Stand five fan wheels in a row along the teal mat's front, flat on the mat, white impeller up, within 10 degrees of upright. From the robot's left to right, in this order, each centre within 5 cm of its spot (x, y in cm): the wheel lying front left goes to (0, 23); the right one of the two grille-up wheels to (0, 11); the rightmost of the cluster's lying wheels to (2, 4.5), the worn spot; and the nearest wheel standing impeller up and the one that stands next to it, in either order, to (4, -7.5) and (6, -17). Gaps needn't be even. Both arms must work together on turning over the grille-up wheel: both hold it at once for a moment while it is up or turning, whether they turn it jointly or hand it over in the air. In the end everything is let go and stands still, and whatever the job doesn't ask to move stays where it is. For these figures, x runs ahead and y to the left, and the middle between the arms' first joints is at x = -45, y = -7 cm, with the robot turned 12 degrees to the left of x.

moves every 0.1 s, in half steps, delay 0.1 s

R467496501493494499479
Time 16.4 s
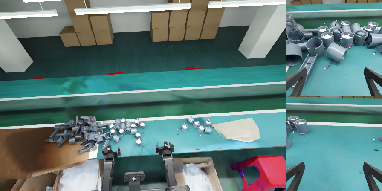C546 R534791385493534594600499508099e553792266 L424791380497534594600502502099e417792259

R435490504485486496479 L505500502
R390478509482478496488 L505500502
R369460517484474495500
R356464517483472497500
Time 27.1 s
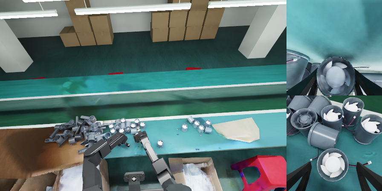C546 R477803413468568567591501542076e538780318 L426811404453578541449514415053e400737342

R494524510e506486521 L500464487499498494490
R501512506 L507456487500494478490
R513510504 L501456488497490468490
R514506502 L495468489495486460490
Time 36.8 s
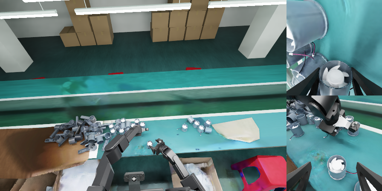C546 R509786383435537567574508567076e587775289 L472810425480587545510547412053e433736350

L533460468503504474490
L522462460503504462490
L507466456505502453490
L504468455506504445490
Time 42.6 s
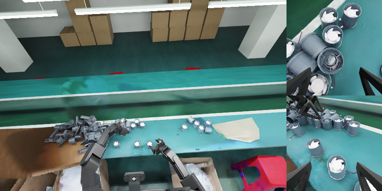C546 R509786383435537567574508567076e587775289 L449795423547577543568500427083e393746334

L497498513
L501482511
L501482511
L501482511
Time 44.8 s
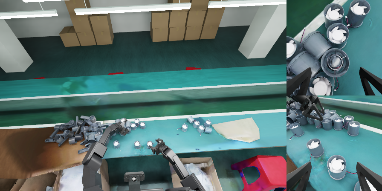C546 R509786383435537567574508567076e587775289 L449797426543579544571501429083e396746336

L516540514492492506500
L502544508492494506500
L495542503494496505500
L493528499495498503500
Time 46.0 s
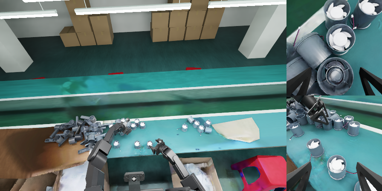C546 R509786383435537567574508567076e587775289 L452803429539582542574500433083e403745340

hold
hold
L500500500500500500463
L500500500500500500463
L500500500500500500476
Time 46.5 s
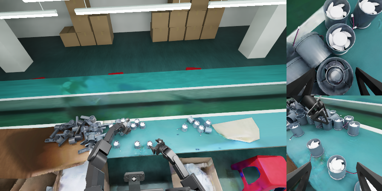C546 R509786383435537567574508567076e587775289 L452803429539582542574500432065e404745340

L500500500500500500487
L500500500500500500487
L500500500500500500487
L508476494
L514454488
L533426477502498490490
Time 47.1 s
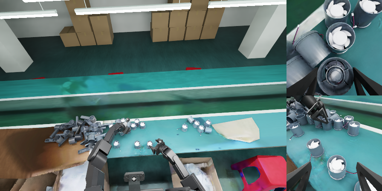C546 R509786383435537567574508567076e587775289 L453802428538583540574499433059e403746339

L540414469499494480490
L534430465494490470490
L531444469487484462490
L521462476483480457490
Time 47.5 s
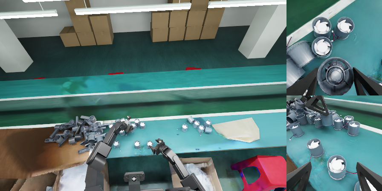C546 R509786383435537567574508567076e587775289 L461788423548579538577483439059e401750336

L520472478481480454490
L513480482481478454490
L520480483481480454490
L526480480481480454490
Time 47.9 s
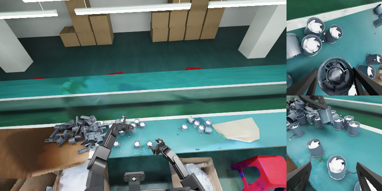C546 R509786383435537567574508567076e587775289 L464784420565567536575450457059e401757330

L522478482481478454490e530556462
R492490515495494512505 L519480479481480454490e535556458
R485480528487488522505 L521482480482478451490
R486472556480484528500 L518484482481478454490
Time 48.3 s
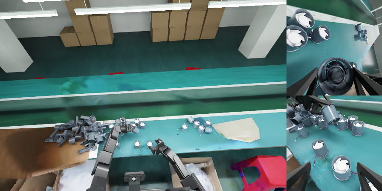C546 R508786382430535562570516570079e587774290 L468781417578549538559422478059e407767324

R481460573480480535500 L515484481481478454490
R480468580479482538500 L514486484481478454490
R473480574473480540500 L513486482481478454490
R466490571471478539500 L513492482481476454490
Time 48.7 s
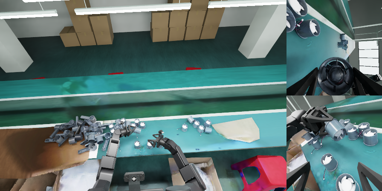C546 R504778392414522545550543575080e584771304 L472780414585529544532405499059e415775316

R471490575472480537500 L511492481481476454490
R467496573472482534500 L512494480481478454490
R461504565475484531500 L509494482481476454490
R446512548481490521500 L507496483479476454490
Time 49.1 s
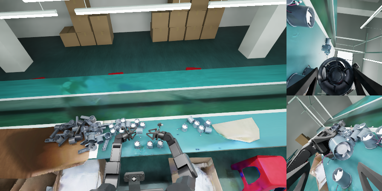C546 R498774403404503527522567571080e574768320 L476780411583508555499402518059e426783308

R437514534488494511500 L506500481480476456490e548524449
R438508515496496506500 L502500486484480463490e532518457
R446500514 L498506483486484473490
R468494507 L494498492494488483490
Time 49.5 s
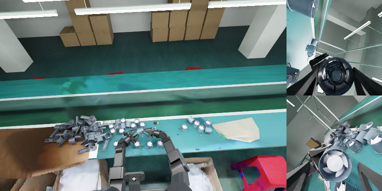C546 R490777408403497524514573567080e563767328 L479781408576496565471409528059e435787300

R483492506 L495494494501496493490e503504487
R489488505 L486492498e487502496
R490490507 L487498497
R489488505 L487500497
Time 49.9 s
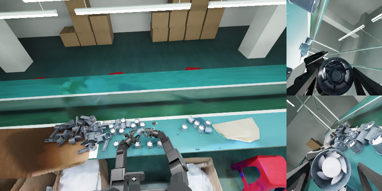C546 R487778408403497524514574566080e561767329 L481781407573490568460413530059e439788298

R490488507 L490500498
R490490503 L490496498
R492496502 L495498498
R496502500
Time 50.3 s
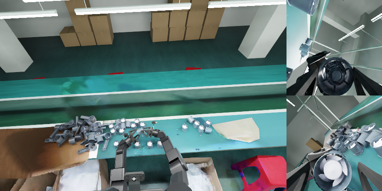C546 R486776409403496523513573567080e561767330 L479780407572490568461413529059e438788298

hold
L499504498
hold
hold
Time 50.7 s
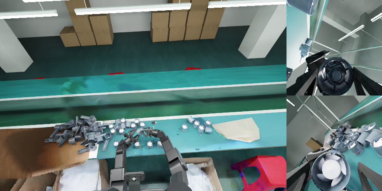C546 R486776409403497523513573567080e561767330 L479780407572491568461413529059e438788297

hold
hold
R499498498500500500460
R499498498500500500460
R498496496500500500473
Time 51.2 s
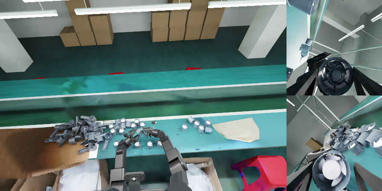C546 R486776409403497523513573567060e561767330 L479780407572491569461412529059e437788297

R501498497498500501488 Le470500502
R501500497500500500488 Le463498503
R504500498500500500488
R504500500 L505500502
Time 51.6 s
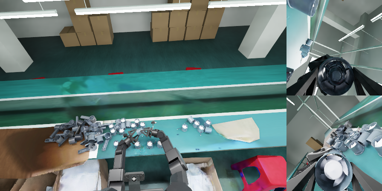C546 R485776408403497522513573567053e561767330 L478781407572491569462412529059e433788297

R504500500
R504500500 Le467498506
Le464496505
L504502498501502502526
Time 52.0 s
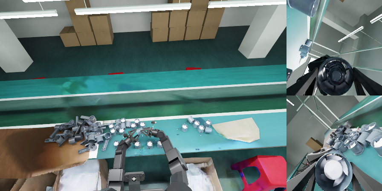C546 R485776408403497523514573567053e561767330 L478780407571491569461412529059e432788298

L502502499500500500526
L479506490498500501520
L455508482499498503500
R487476491501498497490 L416500480505498511500
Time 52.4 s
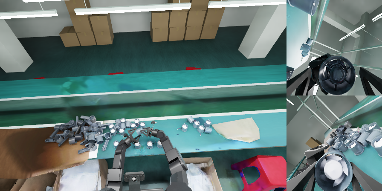C546 R485776408403497523514573567053e561767330 L478781406573492568463412529084e428787298

R475452481504496494490 L393492480509498518500
R464430464515488486490 L370474492514496527500
R461438459520482474490 L365460499517498534500
R463452463525476465490 L364458501519498537500
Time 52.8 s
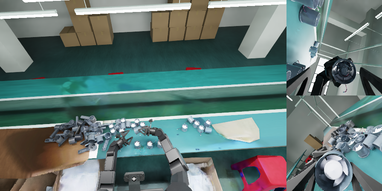C546 R480768405402504519516570570053e562766330 L460781402575500566477406526084e414786294

R466460472529474461490 L363456504519498537500
R471464483531474460490 L368458504521500537500
R473480482530476458490 L368464504521500537500
R472502480528476457490 L384476505515498530500e433464496
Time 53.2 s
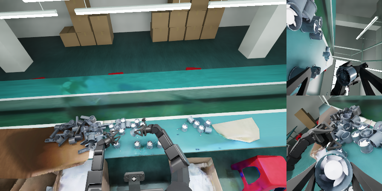C546 R472763399404529504519551584053e563759336 L435776402575512565503401515084e395779293

R472510480528474459490 L400486506510496524500e451470496
R469522482528474459490 L441492507505496509500
R468530480528476457490 L476496505
R459542476526474458490 L489494505
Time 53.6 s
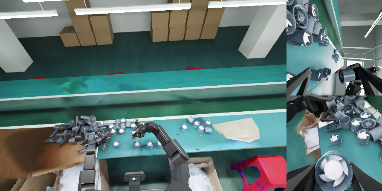C546 R469768395418558498517528595053e561752342 L420774402573519566518402509084e386774292

R455548473527472460490 L492492506
R457566477524474463490 L492492506
R457584477520478465490 L492492506
R462604479512486474490 L495494503
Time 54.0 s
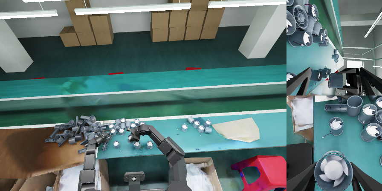C546 R461780390438579498503505600053e553749347 L420774402573519566517402509084e385774293

R464610478505492484490 L494498501
R478604484499498489490 L496498500
R489602479493500495490
R497574490496502496490e479526486
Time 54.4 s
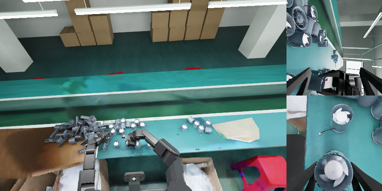C546 R454797387445584500497498600053e545751347 L420773402573518566517402509084e385774293

R502550495496502496490
R497530495
R499522498
R501518497
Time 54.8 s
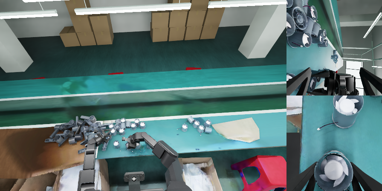C546 R454805386446584499497499600053e543754346 L420773402573518566517402509084e385774293

R500514496
R497512495
R497512495
R497512495
R500512496
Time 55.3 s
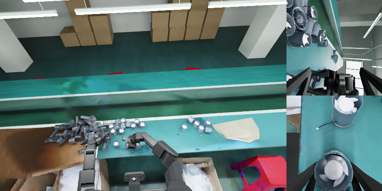C546 R454805386446584499498500600053e543754346 L419773402573518566517402509084e385774293

R500510496
R501506497
hold
hold
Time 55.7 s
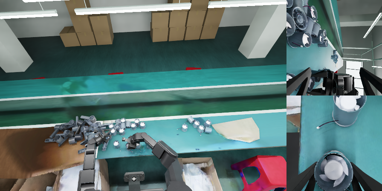C546 R454807386447585498498501600053e543754345 L419773402573518566517402509084e385774293

hold
R500502500500500500526
R500502500500500500526
R507478501500500500520
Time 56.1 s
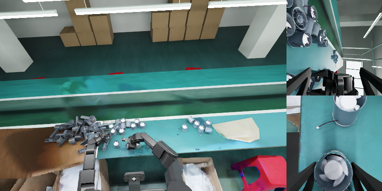C546 R454807386447585498498500600058e542754345 L419773402573518566517402509084e385774293

R512456501
R517420494
R531404491
R544410489504500504500
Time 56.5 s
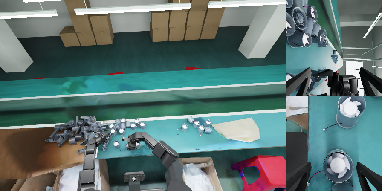C546 R456799384449586497498503600077e545754345 L419773402573518566517402509084e385774293

R540424482504500504500
R521454485504498504500
R508478489504496504500
R506496495
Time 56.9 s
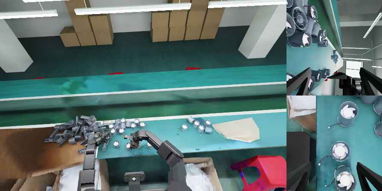C546 R461788382448585499498500600077e553753344 L419773402573518566517402509084e385774293

R507498496
R508496498
R508496498
R507498501
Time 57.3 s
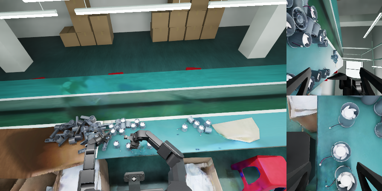C546 R461787381447585499497500600077e553754344 L419773402573518566517402509084e385774293

hold
hold
hold
hold
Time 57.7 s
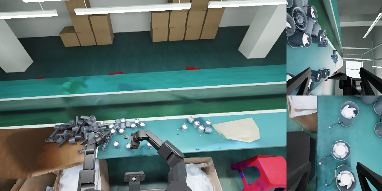C546 R462787381447585499498500600077e554753344 L419773402573518566517402509084e385774293

hold
hold
hold
hold
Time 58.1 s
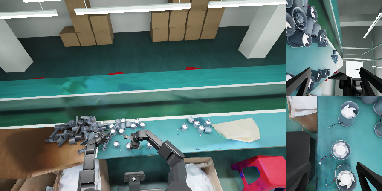C546 R462787381447585499497500600077e554753344 L419773402573518566517402509084e385774293

hold
hold
hold
hold
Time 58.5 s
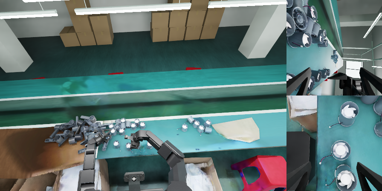C546 R462787381447585499497500600077e554753344 L419773402573518566517402509084e385774293

hold
hold
hold
hold
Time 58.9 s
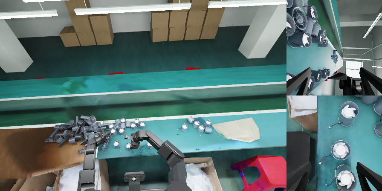C546 R462787381447585499497500600077e554753344 L419773402573518566517402509084e385774293

done
